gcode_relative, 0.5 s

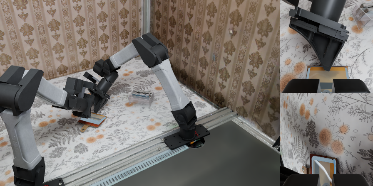R 315 -27 29, -16 73 -66, 44 -54 -71, 0. L 280 21 37, 50 -58 -64, -76 -65 -1, 0. Camera -630 252 762, 74 -39 -55, -47 -88 0

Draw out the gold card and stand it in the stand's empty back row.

T2 G91 G1 X-0.1 Y0.3 Z-0.4 A0.1 B-0.2 C0.0 S0.0
